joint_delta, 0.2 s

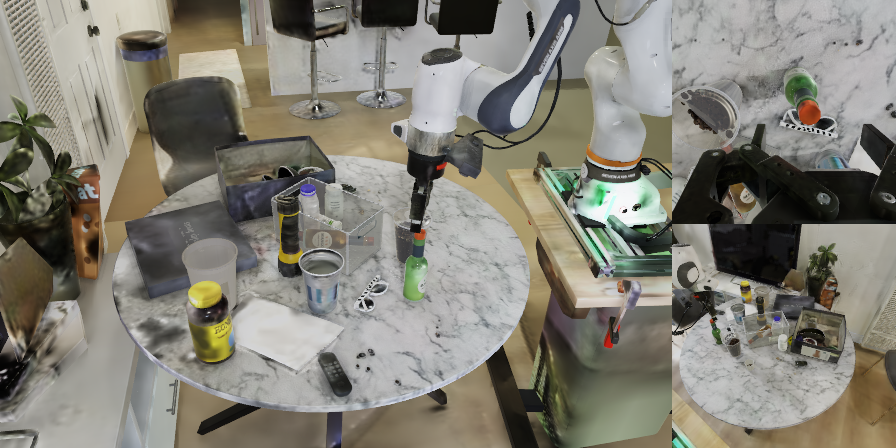R joints 17 9 9 -132 -6 144 44, 480 228 205, 3 -1 -100, 24 97 -1, 88. Camera 631 1159 797, 2 -84 -54, -100 -2 0

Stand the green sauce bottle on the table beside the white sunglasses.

R496462506508541443474500
